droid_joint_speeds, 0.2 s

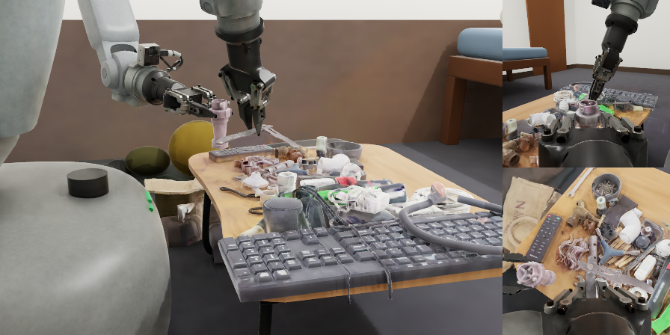R joints 33 59 -85 117 133 -25 43, 371 44 101, 20 36 -91, 63 -76 -16, 16. L joints -2 -13 101 -110 -42 -46 -9, 325 127 113, 57 -81 -17, -82 -58 0, 38. Camera 182 -776 289, 21 93 -29, 98 -22 0

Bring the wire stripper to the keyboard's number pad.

[0.12, -0.35, -0.20, 0.28, -0.20, -0.02, -0.02, 1.00, 0.00, -0.03, 0.02, 0.02, 0.01, -0.02, -0.03, 0.72]
